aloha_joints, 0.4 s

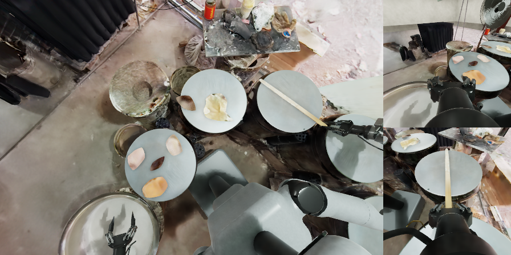R joints -154 51 107 73 43 4 -76, 17 -703 804, 55 17 -82, 26 -96 -2, 26. L joints 137 -50 -110 -123 -56 32 47, 299 449 905, 75 -30 -59, -37 -93 0, 88. Camera 351 14 1675, 12 -10 -99, -59 -81 0
[2.386, -0.873, -1.927, -2.138, -0.970, 0.566, 0.828, 1.00, -2.689, 0.893, 1.860, 1.268, 0.746, 0.068, -1.332, 0.29]

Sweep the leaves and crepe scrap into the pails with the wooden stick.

[2.386, -0.873, -1.927, -2.138, -0.970, 0.566, 0.828, 1.00, -2.730, 0.907, 1.922, 1.296, 0.764, 0.050, -1.363, 0.00]
